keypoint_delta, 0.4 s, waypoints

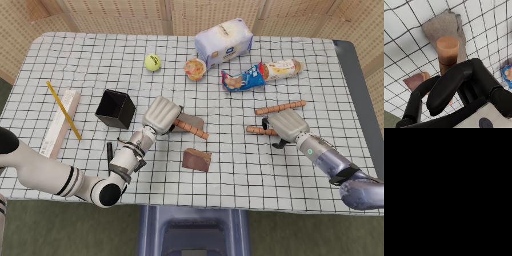R 261 651 224, -25 96 -9, -36 -1 93, 52, tips -9 84 128, -20 129 146, -22 77 84, -37 81 73, -51 82 59. L -61 619 264, 33 93 14, 43 -28 86, 22, tips -4 93 120, 16 115 145, 16 79 82, 31 83 70, 47 86 60. Camera 739, -1 93 36, 100 1 0

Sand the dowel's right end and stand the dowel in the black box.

R500500500498500504502500496t500500500i500500500 L521479466473505506484496550i500501500
